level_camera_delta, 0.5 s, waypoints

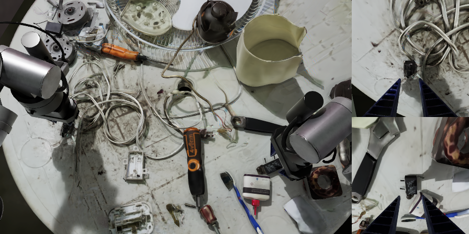R 253 920 172, 0 100 1, 37 1 -93, 42. L -290 916 278, 0 100 0, 98 0 -18, 36. Camera 979, 0 95 30, 100 0 0

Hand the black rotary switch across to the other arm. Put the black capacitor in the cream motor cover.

R501539499500497500499 L499539501500508500499
